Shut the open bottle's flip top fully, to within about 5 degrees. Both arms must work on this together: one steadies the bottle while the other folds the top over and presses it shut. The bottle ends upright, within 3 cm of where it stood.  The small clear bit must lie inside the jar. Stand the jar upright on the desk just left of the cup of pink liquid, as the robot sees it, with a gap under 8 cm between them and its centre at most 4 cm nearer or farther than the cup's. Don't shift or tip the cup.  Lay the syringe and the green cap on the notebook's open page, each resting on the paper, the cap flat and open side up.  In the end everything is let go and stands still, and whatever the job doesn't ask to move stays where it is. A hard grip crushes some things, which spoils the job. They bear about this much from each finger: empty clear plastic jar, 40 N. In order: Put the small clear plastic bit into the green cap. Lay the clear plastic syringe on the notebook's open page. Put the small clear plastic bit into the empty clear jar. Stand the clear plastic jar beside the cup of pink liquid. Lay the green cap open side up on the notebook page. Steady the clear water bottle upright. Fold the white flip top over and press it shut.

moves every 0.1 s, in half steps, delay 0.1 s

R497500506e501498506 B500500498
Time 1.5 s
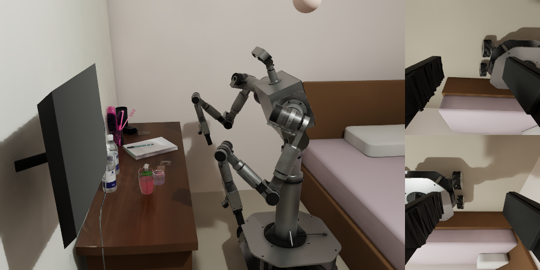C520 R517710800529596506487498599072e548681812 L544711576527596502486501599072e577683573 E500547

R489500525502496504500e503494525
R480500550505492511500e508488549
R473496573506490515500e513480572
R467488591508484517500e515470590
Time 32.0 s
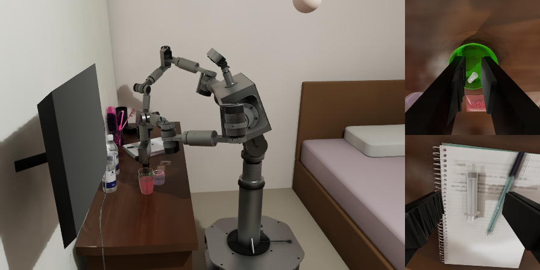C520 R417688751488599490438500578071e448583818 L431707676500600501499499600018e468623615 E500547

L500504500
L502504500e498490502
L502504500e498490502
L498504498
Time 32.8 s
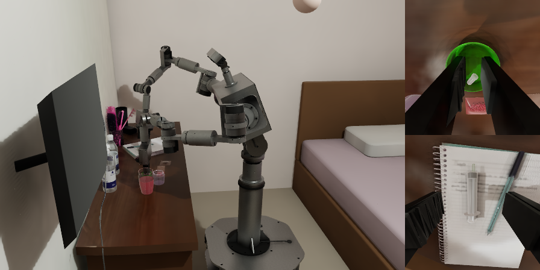C520 R417688751488599490438500578071e448583818 L431709676501600501499499600018e468623615 E500547

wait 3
L502498500
L502496500
L504496500
L504500500
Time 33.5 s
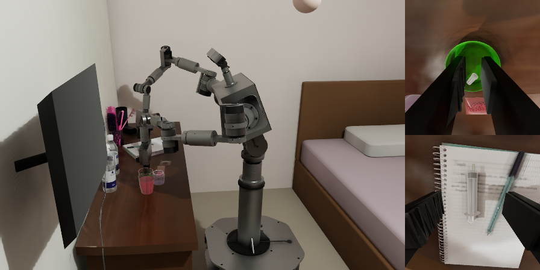C520 R417688751488599490438500578071e448583818 L432709676501600501499499600018e468623614 E500547

L504500500
L502502500
L500504500
L500504500500498500489
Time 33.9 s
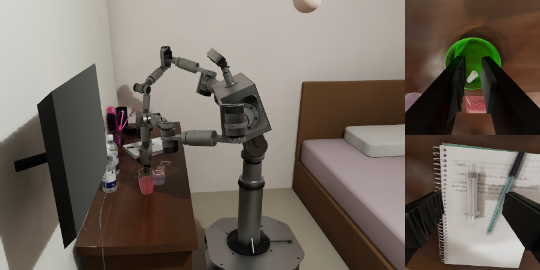C520 R417688751488599490438500578071e448583818 L432708676500600501499499600018e467623614 E500547

L500502498500498500489
hold
hold
hold
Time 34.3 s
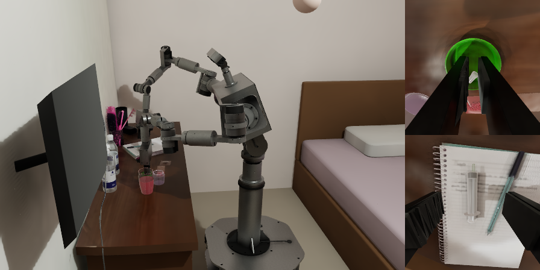C520 R417688751488599490438500578071e448583818 L432709676500600501499499600011e467622614 E500547

L500500500500500500504
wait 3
L502488500
L502476502
L498476502
L498476500
L500474500
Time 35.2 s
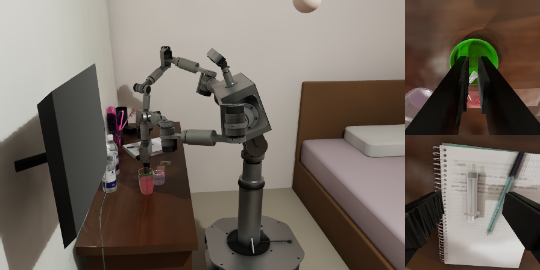C520 R417688751488599490438500578071e448583818 L432704675500600500499500600010e467620613 E500547

L498472500
L498470500
L498470500
L500474502
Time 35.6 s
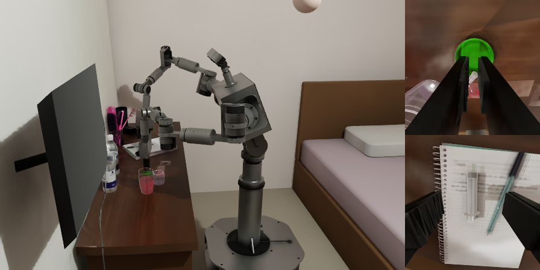C520 R417688751488599490438500578071e448583818 L432698675500600500499500600010e466617612 E500547

L500486502
hold
hold
hold
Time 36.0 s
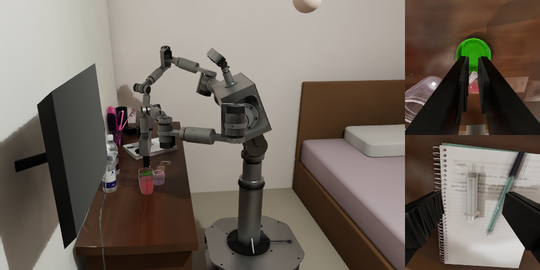C520 R417688751488599490438500578071e448583818 L432697675500600501499499600010e465616612 E500547

L500498498e498498498
L500492496500496502500e493492489
L503486494502492504500e487482476
L506480487504488504500e482472464
L511480477502486504500e479466453
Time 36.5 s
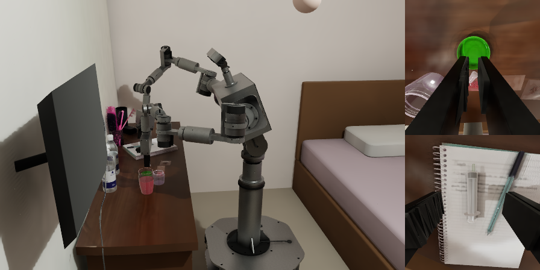C520 R417688751488599490438500578071e448583818 L433694675498600502494498600010e464613609 E500547

L520482468502484502500e480462447
L531484459502482500500e481460441
L538488448500480500500e483460440
L543494443498482498500e489462442
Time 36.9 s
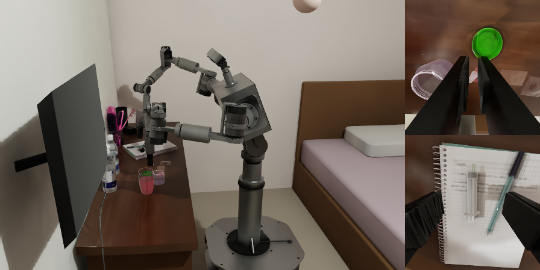C520 R417688751488599490438500578071e448583818 L439690667497600503479497598010e459605597 E500547

L547498443496484496500e492466449
L542498449496484496500e495470457
L535500460498488496500e498478466
L521500474498492498500e499488478
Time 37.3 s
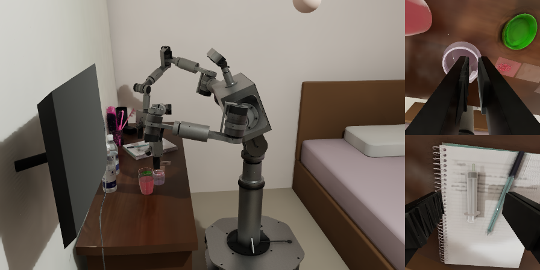C520 R417688751488599490438500578071e448583818 L448690656500600501468499595010e458599588 E500547

L507500489e499496492
hold
hold
hold
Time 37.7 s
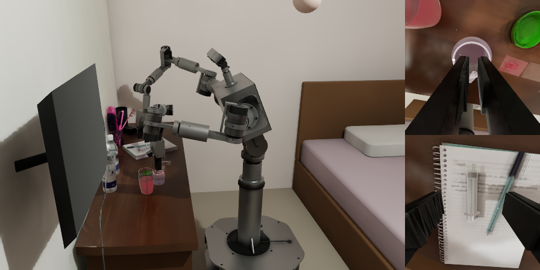C520 R417688751488599490438500578071e448583818 L449690655500600500466500594010e458598586 E500547

hold
L500510496
L499520494
L500528496
L500530498
L500524498
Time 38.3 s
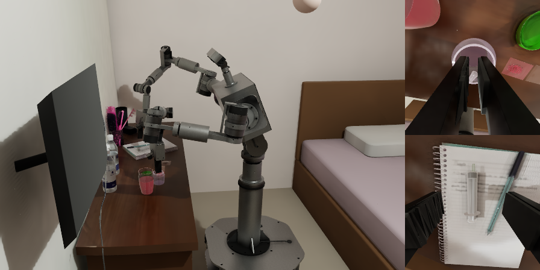C520 R417688751488599490438500578071e448583818 L449694654500600501466500594010e458600586 E500547

L502524500
L502528500
L502530500
L500530500
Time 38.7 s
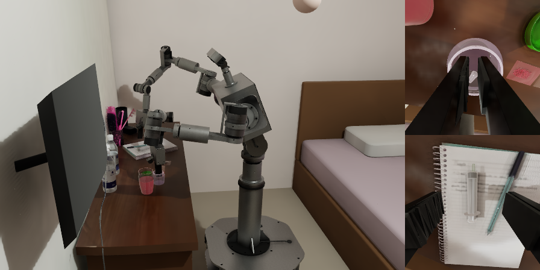C520 R417688751488599490438500578071e448583818 L449700654501600500466500594010e457603586 E500547

L500530498
L502526498
L502514500500502500514
L500504500
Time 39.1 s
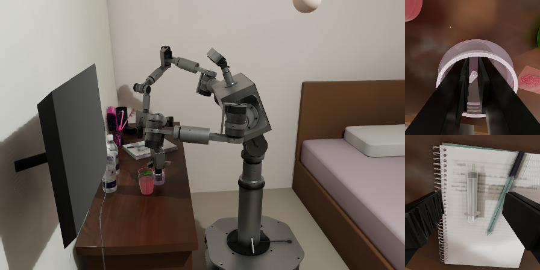C520 R417688751488599490438500578071e448583818 L449705654500600500467500594019e457606587 E500547

L500502500500500500495
L500502500500500500494
hold
hold
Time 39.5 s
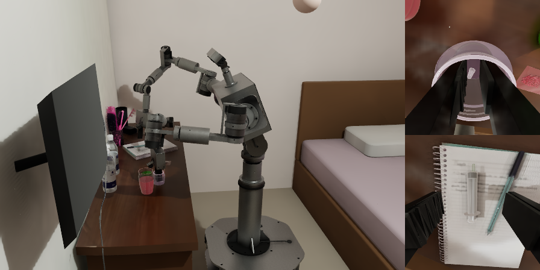C520 R417688751488599490438500578071e448583818 L449705654500600500467500594015e457606587 E500547

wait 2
L500488500
L500476500
L500478502
L500478500
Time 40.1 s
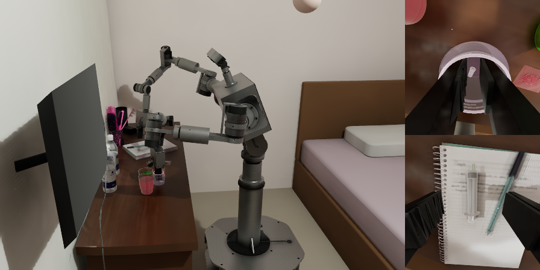C520 R417688751488599490438500578071e448583818 L449703654500600500467500594015e457605587 E500547

L500474500
L498472500
L500472500
L500472502
